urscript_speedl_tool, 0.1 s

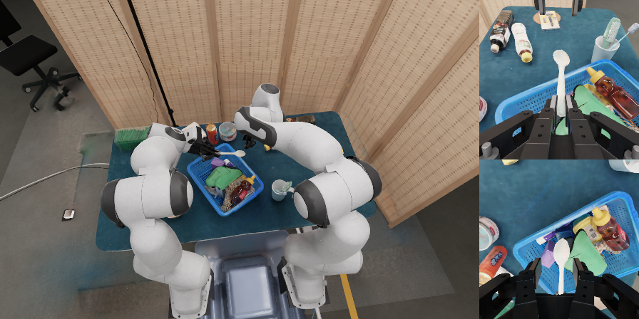R 11 966 693, -26 97 -2, 12 1 -99, 40. L -129 1023 669, 76 65 9, 12 -1 -99, 9. Camera 1248, -2 85 53, 100 2 0

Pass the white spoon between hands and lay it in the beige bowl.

speedl(in_tool([0.126, 0.002, -0.077, 0.00, 0.00, 0.00]), a=5) # right
rq_move(135) # right
speedl(in_tool([-0.171, 0.099, -0.196, -0.01, -0.16, 0.00]), a=5) # left
rq_move(254) # left
